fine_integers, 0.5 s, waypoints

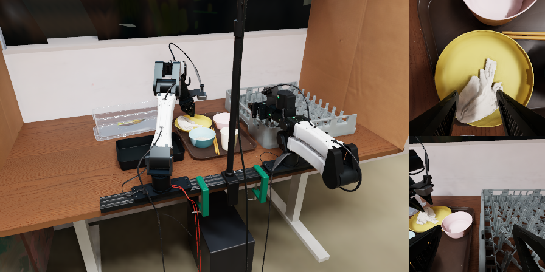R 243 -234 179, 100 7 -7, 6 -100 -1, 91. L 456 10 84, 5 -36 -93, -98 16 -12, 49. Camera -823 367 688, 83 -27 -49, -31 -95 0
24270,-23426,17925,-22630,-619,-21020,9060,45573,1030,8422,18651,-22372,4641,4868

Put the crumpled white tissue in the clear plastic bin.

24270,-23432,17950,-22624,-617,-21032,9060,44043,-595,4371,17249,-23564,3649,4832
